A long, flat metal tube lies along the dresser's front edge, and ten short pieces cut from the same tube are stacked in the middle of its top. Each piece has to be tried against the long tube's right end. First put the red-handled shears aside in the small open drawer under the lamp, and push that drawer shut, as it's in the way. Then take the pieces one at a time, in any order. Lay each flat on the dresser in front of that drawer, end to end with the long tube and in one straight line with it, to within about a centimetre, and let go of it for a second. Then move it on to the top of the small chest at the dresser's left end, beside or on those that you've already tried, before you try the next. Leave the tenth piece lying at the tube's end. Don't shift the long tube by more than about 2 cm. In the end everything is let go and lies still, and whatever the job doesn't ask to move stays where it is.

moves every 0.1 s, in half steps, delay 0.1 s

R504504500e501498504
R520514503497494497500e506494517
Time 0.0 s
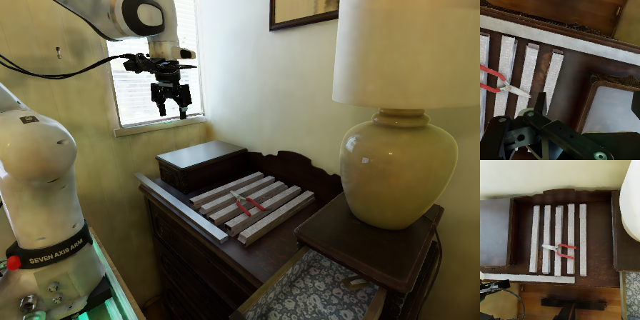C520 R447532437499600505415496552088e386446332

R544528505496486495500e514490537
R576548508493476492500e524484564
R605568506490466491500e537480587
R625588504486458490500e555478608
R638604504485450493500e576480619
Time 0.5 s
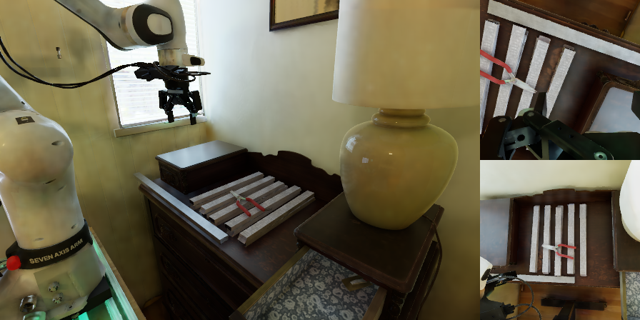C520 R456539437502600503409501542088e389444339

R646616501483442496500e597486624
R647626499485436499500e617496621
R643636494488432502500e633506611
R633642491492430507500e646518595
R622644489495430508500e653528579
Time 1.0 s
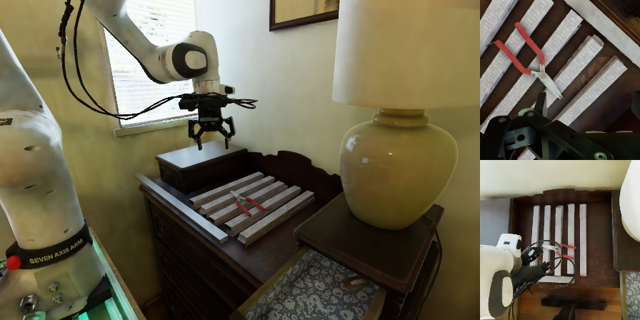C520 R481561435505600496400505507088e405443358

R610642487500432511500e653538562
R598634487503434509500e648544543
R585624488508440510500e643548522
R572608492512446510500e630550505
R555590499514454508500e609546496
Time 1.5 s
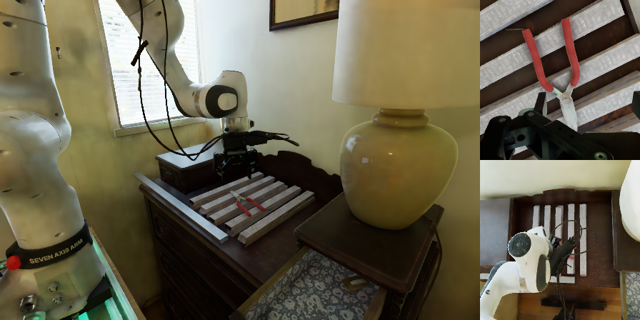C520 R498587430501600497405499467088e430448367

R543568505513462506500e585540492
R529542508510474503500e557528492
R519520510506484500500e532516494
R512504510504490499500
R510496509503492497500
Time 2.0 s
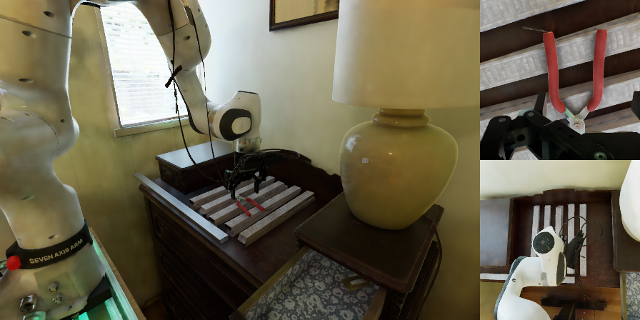C520 R503599430497600502413498451088e443455367

R508494505503494497500
R509496501
R508496499
R507496497
R504498499
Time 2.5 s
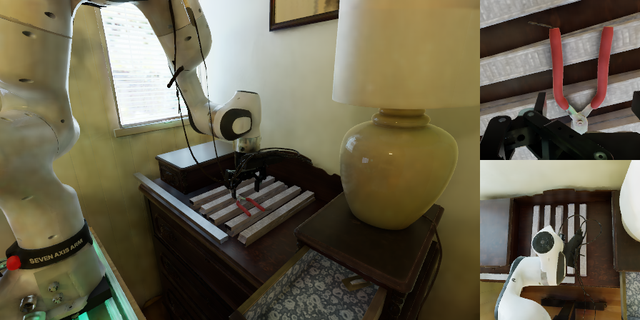C520 R504598431498600503414499449088e444455367

hold
hold
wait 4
R500514500498500501492
R499528503499500503492
R500542504499500503494
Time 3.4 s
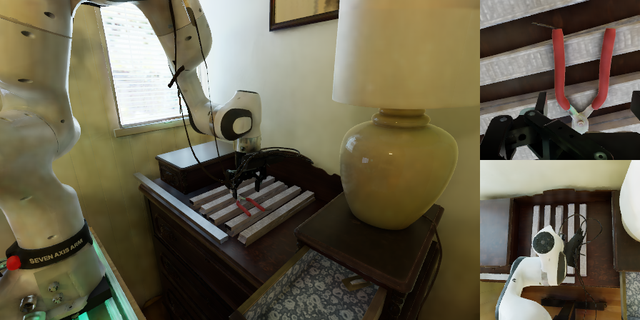C520 R504598431498600503414500448083e445455367

R502552506
R506550504
R507544506
R507528506
R507516508497506499500
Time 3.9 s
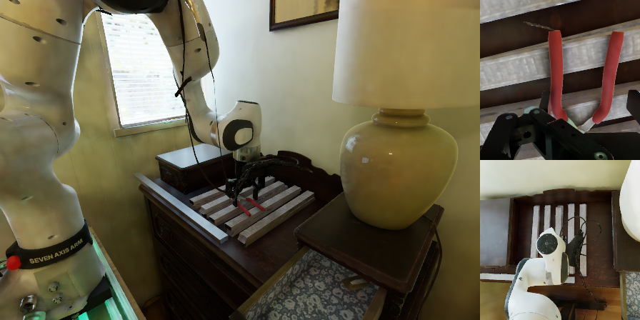C520 R504606430496600503416499446081e449458367

R507506506497506499500
R507502506497506499500
R506502504497506499500
R505504502497506499500
R503504503
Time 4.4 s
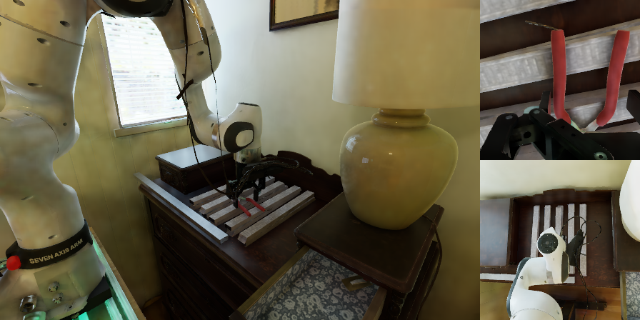C520 R504607431497600503415499447081e450459368

R503504501
R501502502500502500460
R502502499500500500460
R501500497500500500460
R499500498500500500460
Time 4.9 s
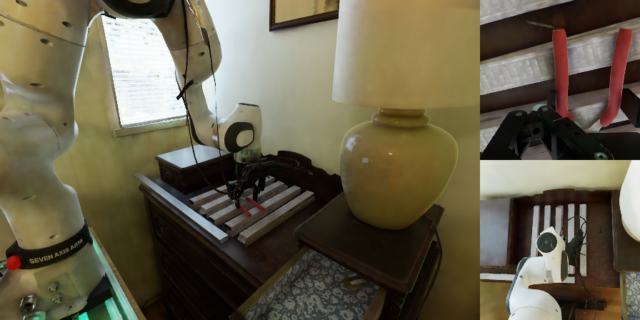C520 R505607431497600503414499449066e451460369

R499500498500500500460
R499500498500500500460
R499500498500500500460
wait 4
R497470491500504500490
R495440481497508499490
R484414433495530498490
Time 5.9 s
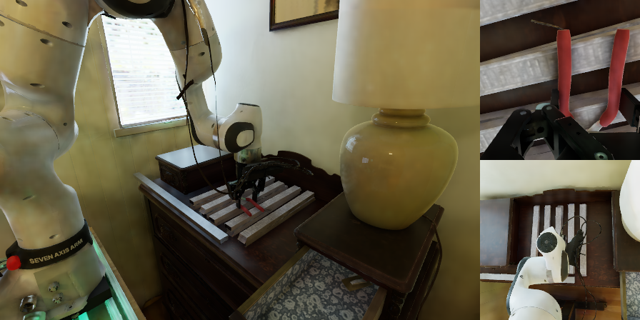C520 R505607431497600503414499449063e449459368

R471392389493550498490
R454394342489568498490
R442406310486578497490
R433420297483584496490
R431430293484588497490
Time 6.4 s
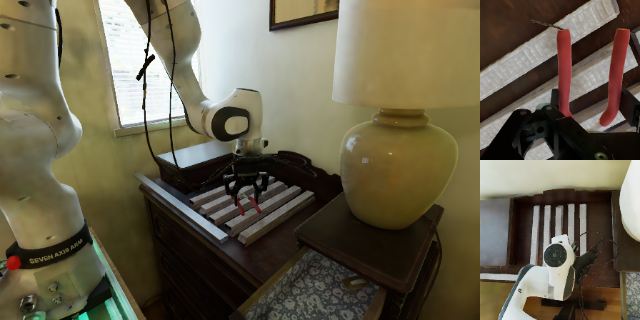C520 R503595411498600500402498482063e435450362

R439436296484586497490
R449438299487586499490
R474442303489578500490
R494448306489574500490
R525456316492562501490
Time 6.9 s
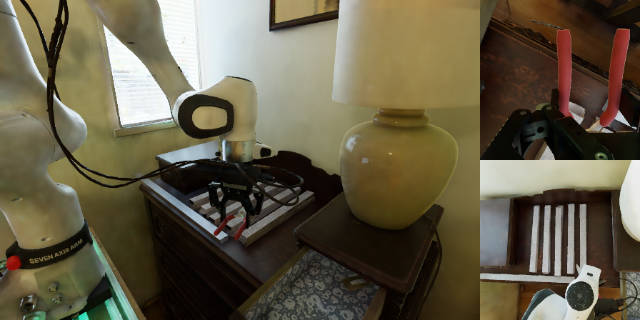C520 R497587372495600492406498535063e416443357

R549466322493552503490
R576474331494542502490
R596482340495534504490
R609494353498530505490
R614506359498526507490
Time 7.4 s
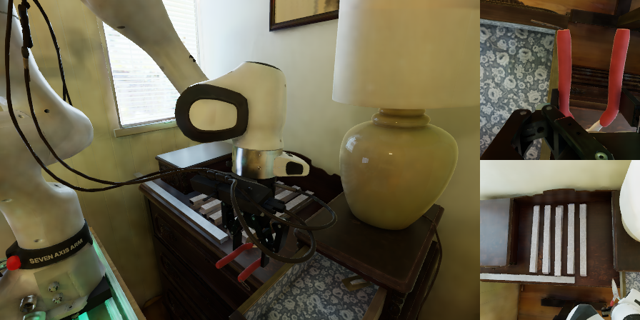C520 R507582338493599489422501562063e419444351

R608532396498522507490
R599554427501516508490
R574562470500510506490
R554560497500506506490
R534536506
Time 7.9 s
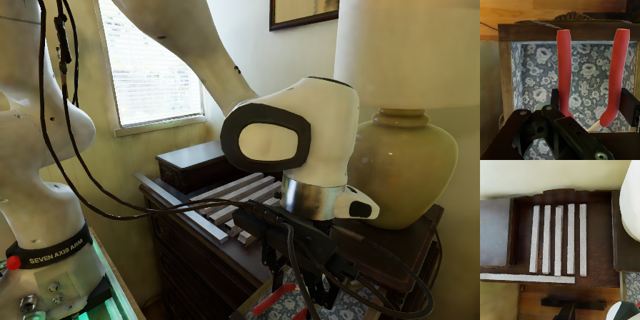C520 R522589320489599490430500571063e437450343

R524514508
R520496508
R515488505
R512486504
R508488505
